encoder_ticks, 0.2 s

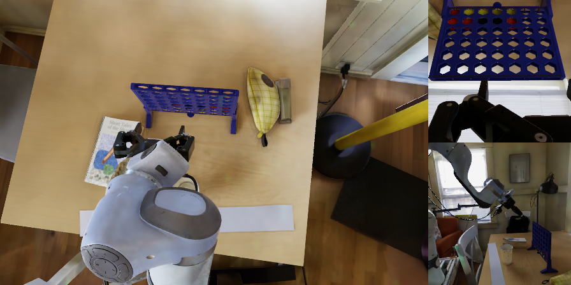R joints 37 -7 -23 -140 -71 162 84, 568 146 305, 66 -10 -75, 13 99 -1, 88. Camera 420 41 968, 16 -1 -99, -6 -100 0
2470,1964,1782,457,1246,3893,3009,88

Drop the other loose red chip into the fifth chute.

2470,1966,1780,460,1247,3897,3006,87
